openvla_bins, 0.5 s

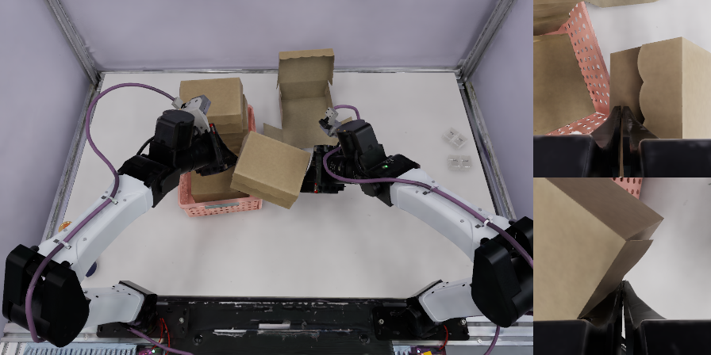R 81 17 917, -63 -2 78, 78 4 63, 1. L -75 -43 906, 54 -28 79, 80 -12 -59, 1. Camera 956, -2 -50 -87

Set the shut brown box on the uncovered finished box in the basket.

76 124 142 127 128 127 9 74 125 143 127 128 127 8
